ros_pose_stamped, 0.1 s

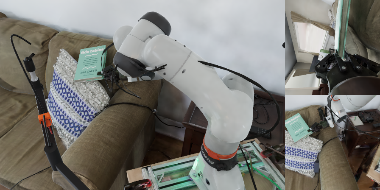R 649 328 158, 39 91 -17, 22 -27 -94, 26. Camera -428 389 925, 73 -20 -65, -26 -96 0
pose: {position: {x: 0.6485, y: 0.3285, z: 0.1580}, orientation: {x: -0.765, y: 0.032, z: -0.227, w: 0.601}}
gripper: {position: 0.0259}

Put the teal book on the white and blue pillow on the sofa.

pose: {position: {x: 0.6483, y: 0.3278, z: 0.1595}, orientation: {x: -0.766, y: 0.035, z: -0.229, w: 0.600}}
gripper: {position: 0.0000}
